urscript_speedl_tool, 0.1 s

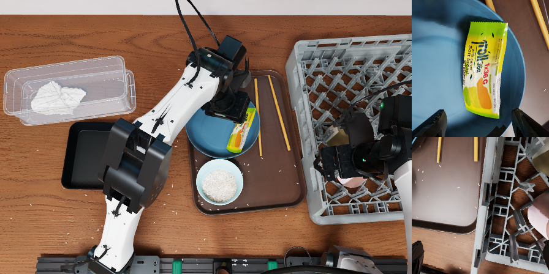R 287 732 204, -22 95 21, 97 18 18, 91. L 70 807 345, 33 94 -4, 87 -32 -38, 49. Camera 914, 0 94 34, 100 0 0

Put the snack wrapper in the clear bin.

speedl(in_tool([0.000, 0.000, 0.000, 0.00, 0.00, 0.00]), a=5) # right
rq_move(0) # right
speedl(in_tool([-0.003, -0.004, 0.002, 0.02, 0.03, 0.00]), a=5) # left
rq_move(116) # left
